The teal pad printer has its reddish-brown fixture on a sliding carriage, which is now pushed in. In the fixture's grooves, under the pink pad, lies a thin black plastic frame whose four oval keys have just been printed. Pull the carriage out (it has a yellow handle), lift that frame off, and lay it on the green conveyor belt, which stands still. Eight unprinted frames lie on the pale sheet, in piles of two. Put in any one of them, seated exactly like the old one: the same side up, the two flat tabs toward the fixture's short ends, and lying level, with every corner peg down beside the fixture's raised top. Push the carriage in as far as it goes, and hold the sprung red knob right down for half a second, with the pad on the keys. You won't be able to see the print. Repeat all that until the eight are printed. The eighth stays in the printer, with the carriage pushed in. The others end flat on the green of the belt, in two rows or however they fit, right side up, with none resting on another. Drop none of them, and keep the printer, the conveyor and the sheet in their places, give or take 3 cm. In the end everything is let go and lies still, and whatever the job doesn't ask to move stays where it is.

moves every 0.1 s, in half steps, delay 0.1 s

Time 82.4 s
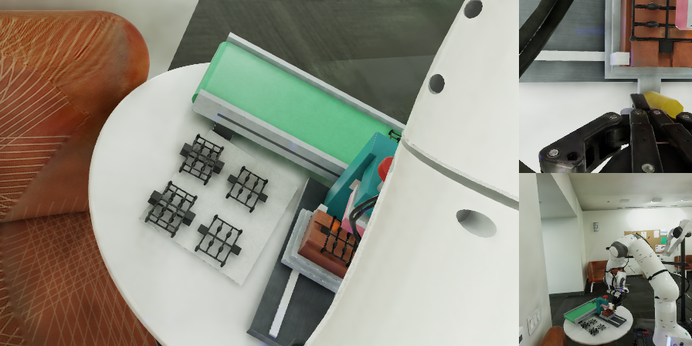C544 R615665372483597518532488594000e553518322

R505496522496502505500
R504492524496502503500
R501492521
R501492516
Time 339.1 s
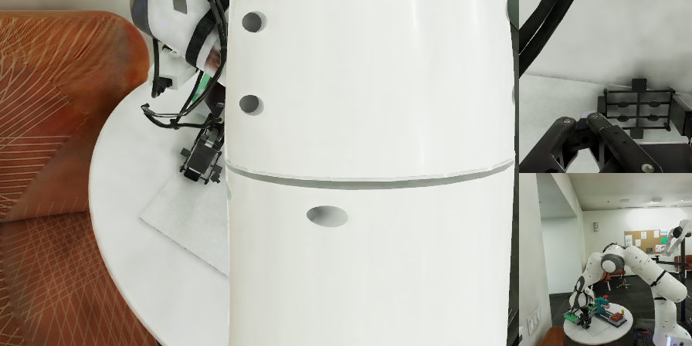C544 R551677413500600500529500596062e520534330

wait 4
R500490496
R500482496
R501462489
R503444484
R512418455499502502490
R520400425
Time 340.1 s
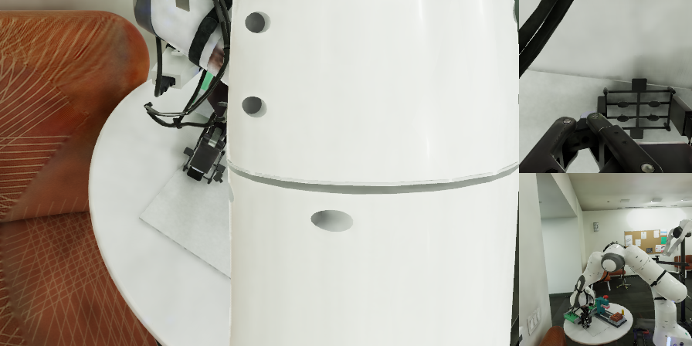C544 R552674412500600501530499596062e520531329

R520402406
R518410396498502504490
R516422395
R509442420
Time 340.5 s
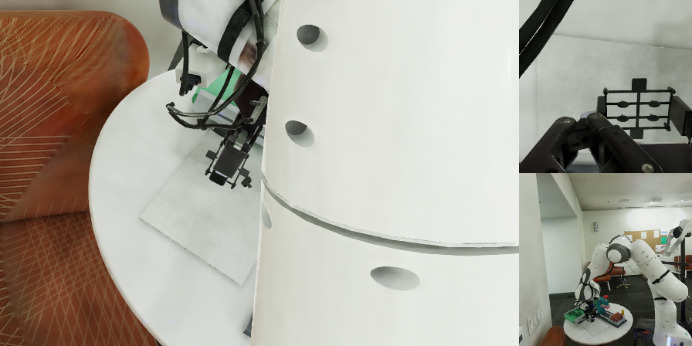C544 R557663401500600501531499595062e523521321

R512448422
R517450422501500503490
R524448416
R516454432
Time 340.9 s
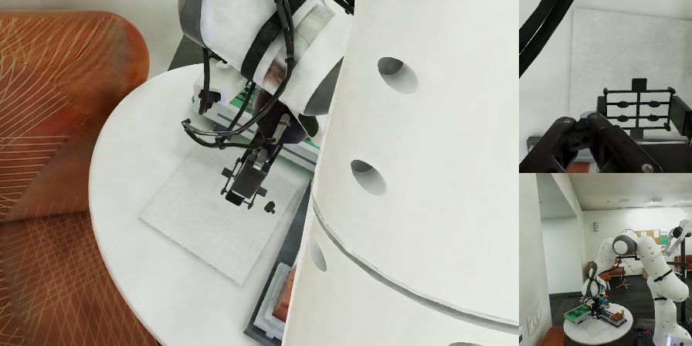C544 R561658390500600501532499595062e527513312

R519458432502502505490
R526462430503504504490
R536462424
R524468440503504504490
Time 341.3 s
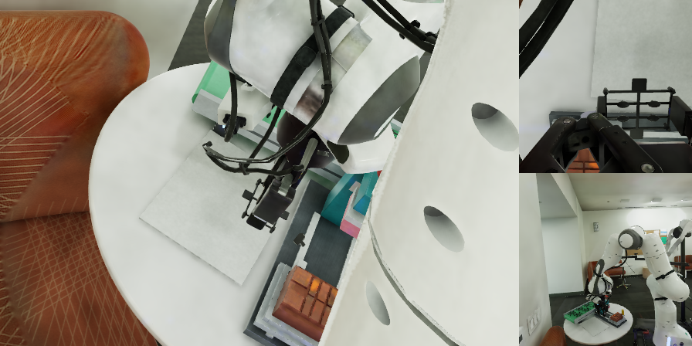C544 R567654380500600501532499595062e532507305

R524476443504504506490
R533484445504504506490
R547490438504504506490
R537490453
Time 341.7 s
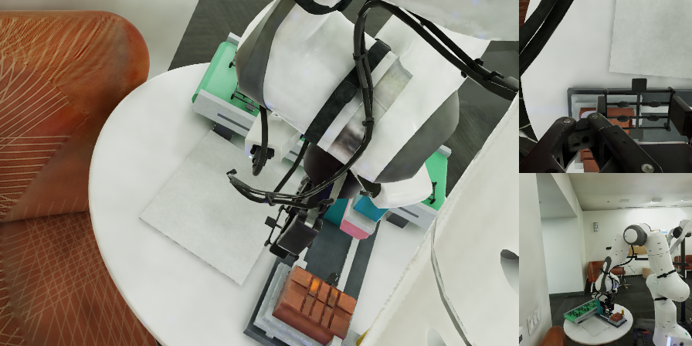C544 R573653370500600501534499594062e538503299

R545500457502502505490
R547506465
R551510466
R545510475
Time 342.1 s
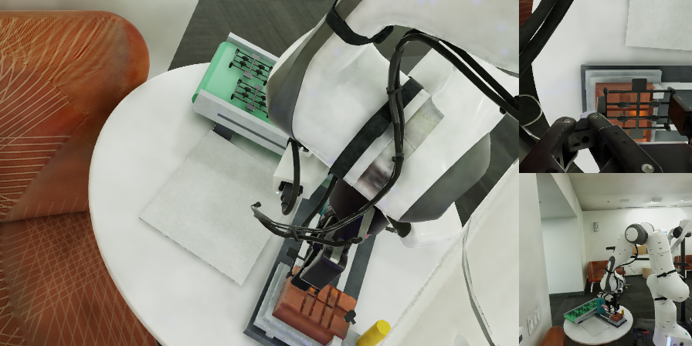C544 R580654362499600501535499594062e543502297

R534516485504502502490
R524520491
R520524496
R519524498
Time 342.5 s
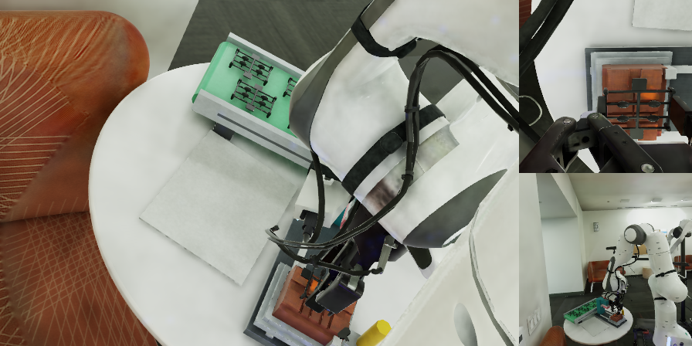C544 R585657359497600503536498593062e545503298

R520522500
R518516504
R514514509
R511514514
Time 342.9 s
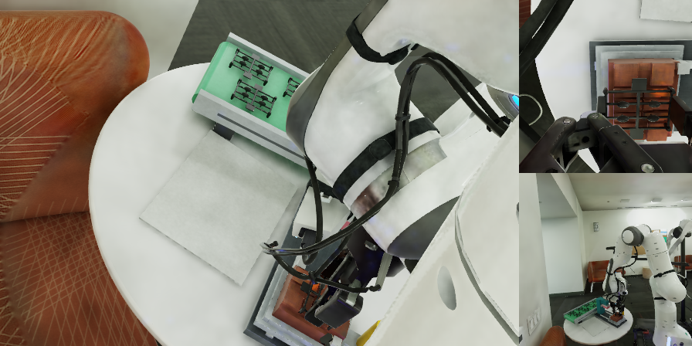C544 R586660356497600503536498593062e544504302

R509516518
R509512518
R512508517
R512502517
